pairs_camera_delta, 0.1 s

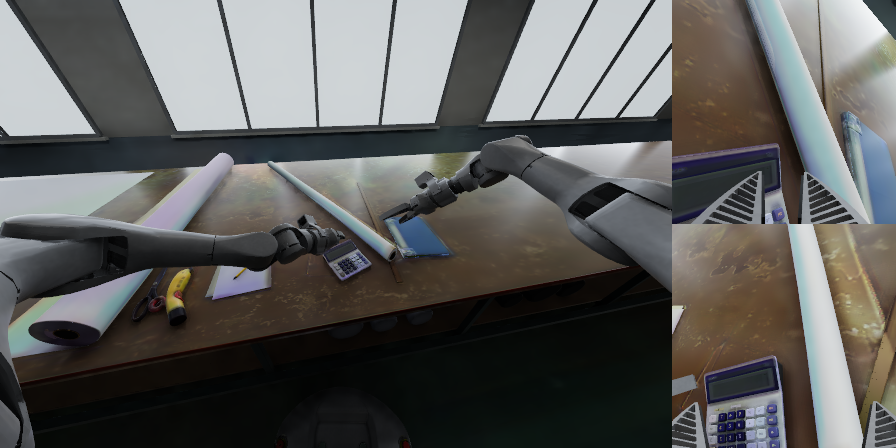R 223 -18 769, -60 41 69, 78 8 63, 119. L 14 62 781, 42 5 91, 74 -60 -31, 26. Base. Camera 639, 0 -81 -59

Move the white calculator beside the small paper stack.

R: position x=+0 y=+0 z=+0 | L: position x=+30 y=+21 z=+2 rotation rx=-6.2 ry=-5.3 rz=-0.9 grip=+1 | base forward=+0 left=+0 turn_left=+0.0
